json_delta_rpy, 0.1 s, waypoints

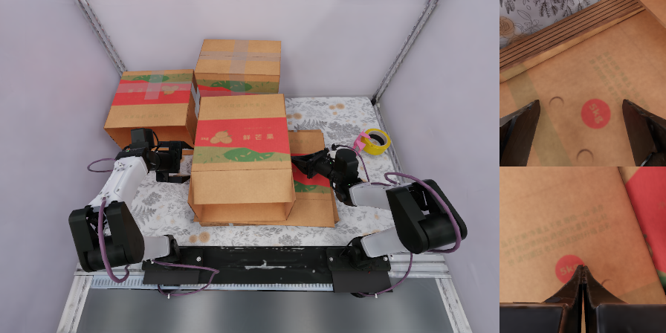R 322 -108 139, 69 66 -29, -35 -4 -94, 0. L 309 259 136, 46 -35 -82, 86 -4 50, 87. Camera -113 29 855, 49 2 -87, 0 -100 -2

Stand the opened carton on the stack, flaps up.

{"right": {"position": {"x": 0.0, "y": 8.0, "z": 16.0}, "rotation": {"roll": 3.7, "pitch": -14.4, "yaw": 11.2}}, "left": {"position": {"x": -2.0, "y": 4.0, "z": 4.0}, "rotation": {"roll": -0.8, "pitch": -13.9, "yaw": -3.9}, "grip": 1.00}}
